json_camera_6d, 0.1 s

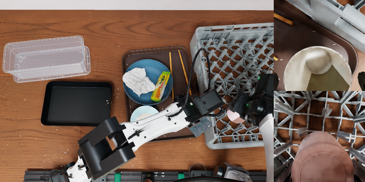R 379 65 805, 19 7 98, 82 54 -20, 62. L 200 90 835, 27 13 95, 59 76 -27, 91. Camera 914, 0 -34 -94
{"right": {"position": [0.379, 0.065, 0.805], "rotation": [0.542, -0.839, -0.049, 0.818, 0.540, -0.198], "gripper": 0.062}, "left": {"position": [0.200, 0.090, 0.835], "rotation": [0.761, -0.637, -0.128, 0.591, 0.760, -0.271], "gripper": 0.091}}

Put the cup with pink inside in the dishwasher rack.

{"right": {"position": [0.379, 0.069, 0.811], "rotation": [0.547, -0.836, -0.046, 0.815, 0.544, -0.200], "gripper": 0.021}, "left": {"position": [0.193, 0.097, 0.854], "rotation": [0.764, -0.638, -0.094, 0.598, 0.756, -0.268], "gripper": 0.091}}
